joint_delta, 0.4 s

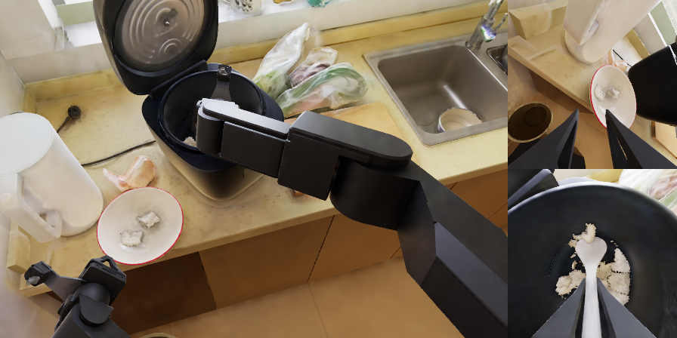R joints -70 -5 76 -47 -92 -67 26, 662 -4 153, 62 -11 -78, -33 -93 -13, 16. L joints 0 -3 9 116 27 32 -60, 408 284 102, 78 0 -62, 42 -74 53, 40. Camera 113 71 773, 54 -15 -83, -27 -96 0

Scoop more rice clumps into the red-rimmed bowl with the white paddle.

R473473555533513485548484 L500500500500500500500501
